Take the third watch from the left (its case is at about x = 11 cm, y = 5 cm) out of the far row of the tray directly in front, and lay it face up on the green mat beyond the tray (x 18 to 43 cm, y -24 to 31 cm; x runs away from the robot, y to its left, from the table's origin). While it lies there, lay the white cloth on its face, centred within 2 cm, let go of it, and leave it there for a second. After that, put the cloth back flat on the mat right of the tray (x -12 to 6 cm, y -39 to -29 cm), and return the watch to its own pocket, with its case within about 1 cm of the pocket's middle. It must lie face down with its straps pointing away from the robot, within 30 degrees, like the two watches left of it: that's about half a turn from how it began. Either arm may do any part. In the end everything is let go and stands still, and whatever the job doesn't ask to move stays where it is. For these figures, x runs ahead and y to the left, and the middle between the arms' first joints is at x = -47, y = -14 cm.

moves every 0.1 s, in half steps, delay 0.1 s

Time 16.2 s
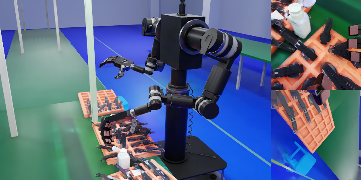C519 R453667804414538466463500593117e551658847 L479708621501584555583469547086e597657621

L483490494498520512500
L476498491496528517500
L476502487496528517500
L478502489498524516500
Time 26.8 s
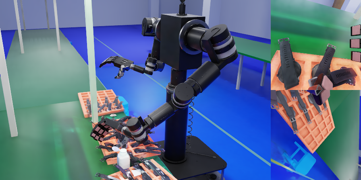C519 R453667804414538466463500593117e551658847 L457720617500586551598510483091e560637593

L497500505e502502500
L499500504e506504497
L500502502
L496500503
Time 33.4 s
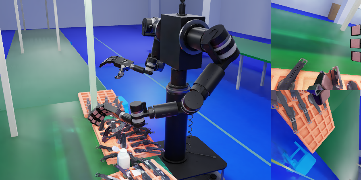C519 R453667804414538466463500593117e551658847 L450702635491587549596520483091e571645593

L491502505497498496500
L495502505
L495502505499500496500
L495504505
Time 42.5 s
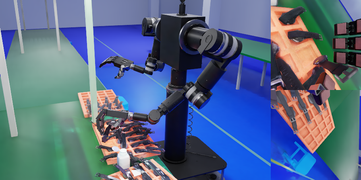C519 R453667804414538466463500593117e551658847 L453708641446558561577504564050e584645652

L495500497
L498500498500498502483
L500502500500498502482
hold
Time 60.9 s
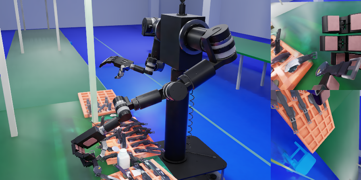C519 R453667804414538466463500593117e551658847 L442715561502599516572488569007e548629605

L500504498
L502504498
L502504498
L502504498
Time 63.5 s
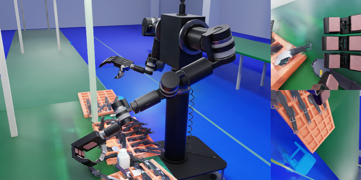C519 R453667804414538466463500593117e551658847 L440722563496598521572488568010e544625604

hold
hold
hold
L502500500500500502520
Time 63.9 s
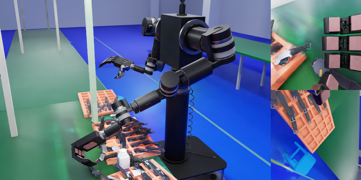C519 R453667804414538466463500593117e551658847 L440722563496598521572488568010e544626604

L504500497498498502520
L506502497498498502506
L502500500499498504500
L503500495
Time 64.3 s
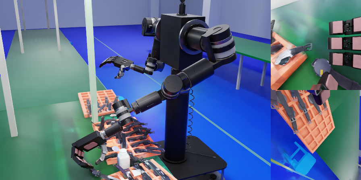C519 R453667804414538466463500593117e551658847 L441722563494598519572491569030e547628604

L504500497499498504500
L503498495
L505500495501498504500
L503498495499498504500
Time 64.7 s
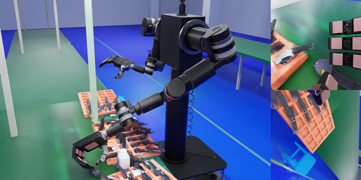C519 R453667804414538466463500593117e551658847 L441722563492598518571493570030e550631603

L503498495499498504500
L503496495
L503498493499498504500
L503498493497496505500
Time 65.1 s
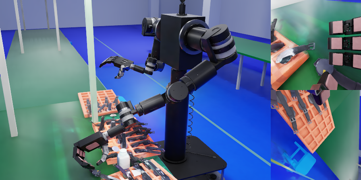C519 R453667804414538466463500593117e551658847 L442722562489598517571495571030e552634603

L503496493499496504521
L503496495499498504521
L505498493499498504506
L503498493
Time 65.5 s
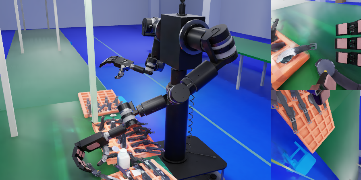C519 R453667804414538466463500593117e551658847 L443722562487598516570498572051e555636604

L503496491499498504500
L503496491499498504500
L505498493499498504500
L503494493499496504500
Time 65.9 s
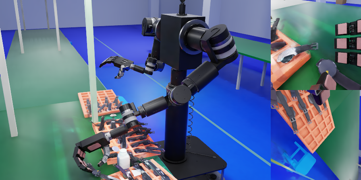C519 R453667804414538466463500593117e551658847 L444722561485598515569500572051e557637603

L505496491499496504500
L503496491
L503496491499498504500
L503496493497498507500
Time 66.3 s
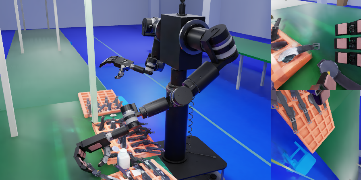C519 R453667804414538466463500593117e551658847 L444722560482597514568502573051e559639603

L505496493
L505498491498498502507
L503498491499496504507
L501498494
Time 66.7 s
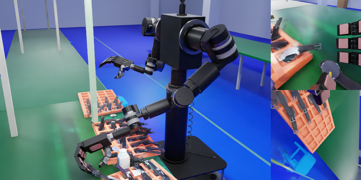C519 R453667804414538466463500593117e551658847 L445723560480597512567505574058e560640602

L501498494
L503496491499498504500
L503496491
L501500494
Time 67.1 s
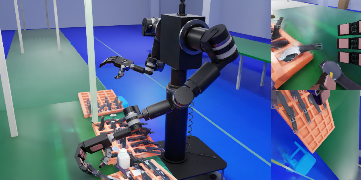C519 R453667804414538466463500593117e551658847 L446723559478597511566506574057e561641601

L499500496
L497498496
L497498496
L497498496
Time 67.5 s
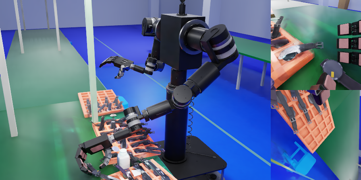C519 R453667804414538466463500593117e551658847 L446724559478597511566506575057e561641600

L499498496
L500498498
L498500498
L498500498
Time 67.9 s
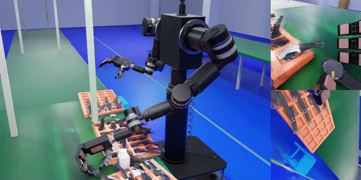C519 R453667804414538466463500593117e551658847 L446725559478597511566506575057e561640599

L498498498
L498500498
L498500498
L498498498
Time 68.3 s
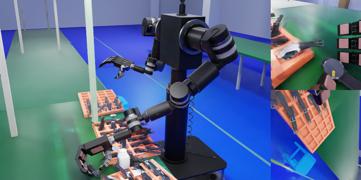C519 R453667804414538466463500593117e551658847 L446726559478597511566506575057e560640598

L498496500
L498496500
L498496500
L498496500
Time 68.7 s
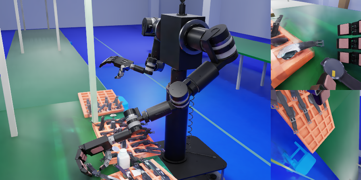C519 R453667804414538466463500593117e551658847 L446726559478597511566507575057e560640598

hold
hold
hold
hold
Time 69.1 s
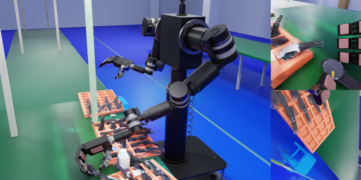C519 R453667804414538466463500593117e551658847 L446725559478597511566507575057e560640598

hold
L500500500500500500488
L500500500500500500488
hold
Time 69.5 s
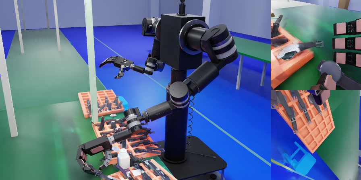C519 R453667804414538466463500593117e551658847 L446725559478597511566507575046e560640598

hold
hold
hold
hold
L500500500500500500490
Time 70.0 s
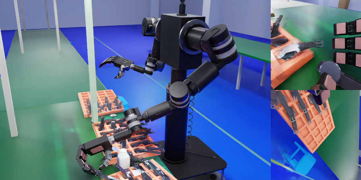C519 R453667804414538466463500593117e551658847 L446725559478597511566507575045e560640598

L500500500500500500490
hold
hold
hold
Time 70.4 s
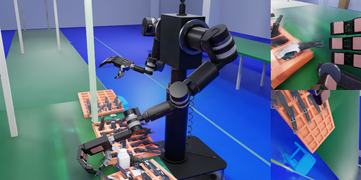C519 R453667804414538466463500593117e551658847 L446725559478597511566507575035e560640598

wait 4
L498500500
L496500503
L494498503498502500500
L496500503
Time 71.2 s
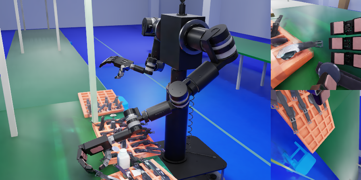C519 R453667804414538466463500593117e551658847 L445726559478597511566507574035e560639598

L496500501
L496500501500502500500
L494498503
L496498501
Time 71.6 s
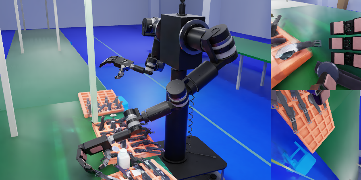C519 R453667804414538466463500593117e551658847 L445726560478597511567507574035e559639597

L496500501500502500500
L496500501
L496498501500504500500
L496500503
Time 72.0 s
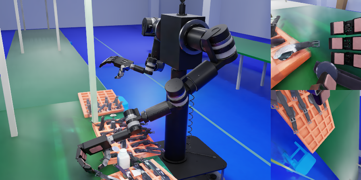C519 R453667804414538466463500593117e551658847 L444726560478597512569507572035e558638597

hold
hold
hold
hold
L502498502500500500513
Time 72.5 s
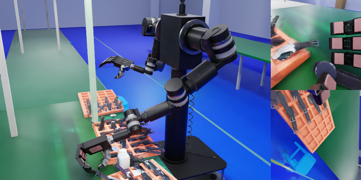C519 R453667804414538466463500593117e551658847 L444725560478597512569507572035e559638596

L503496504500500500513
L507498503502496502515
L508498501502496502510
L508500499502494500500
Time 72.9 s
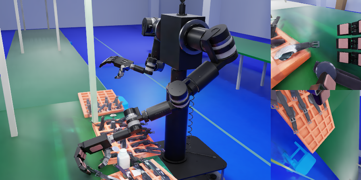C519 R453667804414538466463500593117e551658847 L445724561477597512568507573060e560640598

L506500497502492500500
L506502501502492502500
L506502499502492502500
L506502499502494500500
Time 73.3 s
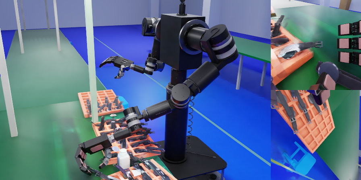C519 R453667804414538466463500593117e551658847 L446724560476596511564507577058e560640601

L504500497502494500500
hold
L502500500502496500500
L504498497
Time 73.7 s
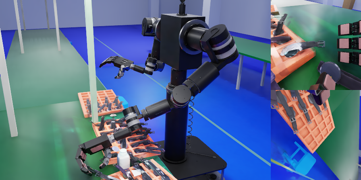C519 R453667804414538466463500593117e551658847 L446724559476596511561506579058e560640603

L504500499502496502500
L504502497500494502500
L504500499500494500500
L504498499502494500500
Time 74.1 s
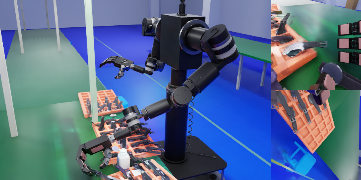C519 R453667804414538466463500593117e551658847 L447724558475596510558506581058e560640605

L504502499504494501500
L504502497502496502500
hold
hold
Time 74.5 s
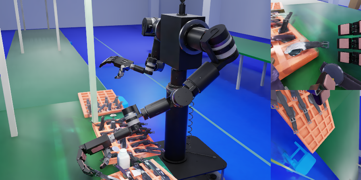C519 R453667804414538466463500593117e551658847 L448724558474596511555505583058e559640606

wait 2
L493498497500504500500
L485496492500508500500
L482492487498508498500
L484492486498508498500
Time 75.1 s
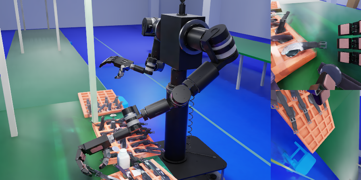C519 R453667804414538466463500593117e551658847 L446724557475596513559505581059e558639603

L489494494
L491494491498506500500
L489496494500506500500
L488494490498506500500
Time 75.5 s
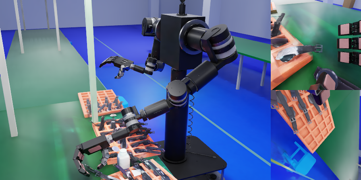C519 R453667804414538466463500593117e551658847 L443723556475596514562504578059e557637599

L493496495
L497498496
hold
L504500501
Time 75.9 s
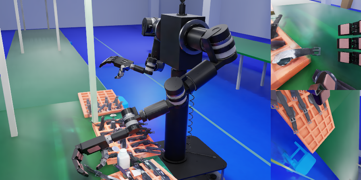C519 R453667804414538466463500593117e551658847 L443723555475596514563505577059e556636597

L507500505500496500500
L509502505
L507504507502496500500
L509502505
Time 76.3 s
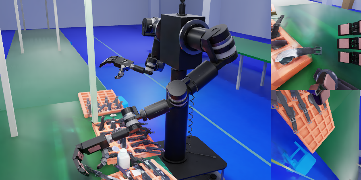C519 R453667804414538466463500593117e551658847 L444722556475596513561505579059e557638599

L507502505500496500500
L507504503
L503500506
L505500503
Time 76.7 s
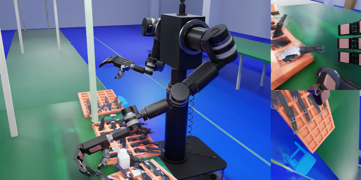C519 R453667804414538466463500593117e551658847 L445723557475596512560506580059e558639602

L505502503500496500500
L505502503
L503502506
L505502503
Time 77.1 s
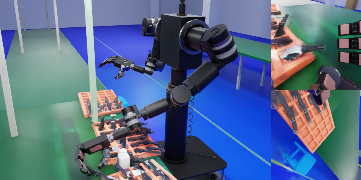C519 R453667804414538466463500593117e551658847 L446723557475596512559506581059e559639604

L504500501500498500500
L505502503
L503502506502496500500
L505500503
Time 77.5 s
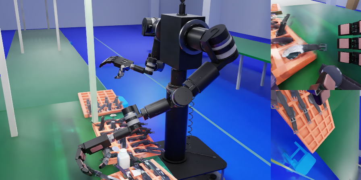C519 R453667804414538466463500593117e551658847 L447723558475596511557505582059e559640605

L505500503
L503502504
hold
hold
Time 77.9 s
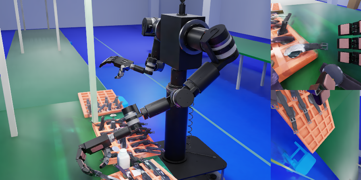C519 R453667804414538466463500593117e551658847 L447723558475596512557505582059e560640607

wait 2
L500488502
L501476504
L505480505
L505482507
L506492513507500495484
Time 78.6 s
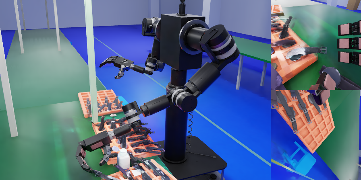C519 R453667804414538466463500593117e551658847 L447718559475596511557505582059e559639612

L507502519513502492484
L504508512509502495500
L500514502
L500516500
